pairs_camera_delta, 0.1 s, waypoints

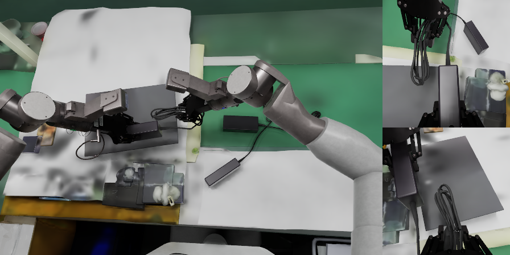R -31 -49 700, -62 16 77, 16 -93 33, 29. L -161 10 666, 64 19 74, 13 93 -35, 32. Camera 832, -10 -35 -93

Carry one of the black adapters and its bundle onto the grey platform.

R: position x=-20 y=+4 z=+13 rotation rx=-0.3 ry=+0.0 rz=+0.0 grip=-29 | L: position x=-23 y=+4 z=+15 rotation rx=-0.9 ry=-0.5 rz=-2.0 grip=-32
